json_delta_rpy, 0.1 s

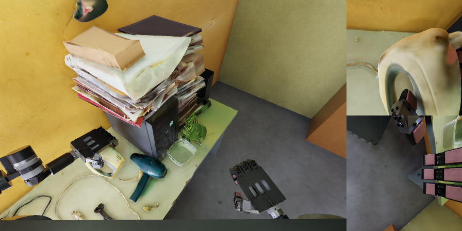R 363 -288 145, 30 78 -55, 89 -44 -14, 48, tips -26 91 161, -30 138 166, -36 162 144, -32 181 117. L 541 377 112, -7 -67 -74, -93 -23 29, 66, tips -39 -89 163, 2 -177 184, -15 -194 155, -20 -209 125. Base. Camera 110 -1 913, 67 0 -75, 0 -100 0

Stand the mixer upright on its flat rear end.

{"right": {"grip": 0.40}, "left": {"position": {"x": 1.5, "y": 0.5, "z": 3.0}, "rotation": {"roll": 2.5, "pitch": -1.0, "yaw": 0.3}, "grip": 0.53}}
